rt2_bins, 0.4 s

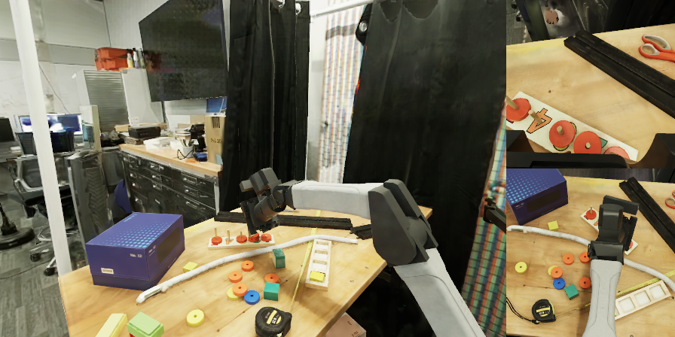R 587 -49 47, 76 -23 -61, -27 -96 3, 46. Camera 66 440 447, 71 -66 -25, -69 -73 -4

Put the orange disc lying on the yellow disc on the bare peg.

0 100 150 133 129 128 144 96
